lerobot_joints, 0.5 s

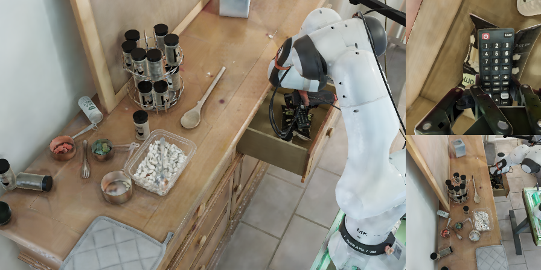R joints -32 46 -18 -112 28 155 -13, 361 -474 115, 0 -1 -100, 83 55 -1, 42. Camera 20 768 1462, 33 -55 -77, -85 -52 0
{"j1.pos": -32.5, "j2.pos": 45.7, "j3.pos": -18.3, "j4.pos": -112.4, "j5.pos": 27.9, "j6.pos": 154.7, "j7.pos": -13.4, "grip.pos": 48}

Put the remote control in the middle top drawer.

{"j1.pos": -32.3, "j2.pos": 45.3, "j3.pos": -18.4, "j4.pos": -113.0, "j5.pos": 27.8, "j6.pos": 154.3, "j7.pos": -13.4, "grip.pos": 2}
